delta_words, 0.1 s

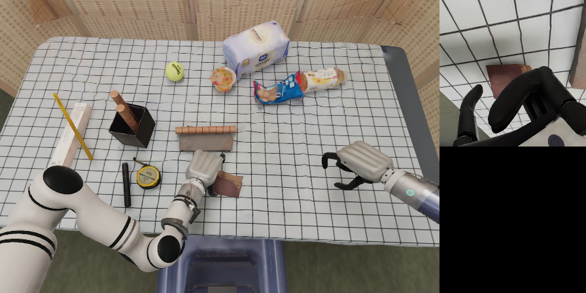R 301 619 157, -46 86 -21, -43 0 90, 44, tips -9 87 125, -20 125 145, -22 77 84, -37 81 73, -51 82 59. L -10 700 171, 40 91 -10, 23 1 97, 95, tips 0 66 143, 12 153 148, 16 79 82, 31 83 70, 47 86 60. Camera 739, -1 93 36, 100 1 0

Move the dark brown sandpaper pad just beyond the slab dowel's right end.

R right 0 open 6i500500500 L right 9 down 5 near 7 tipaway 0 open 6t500500500i500500500
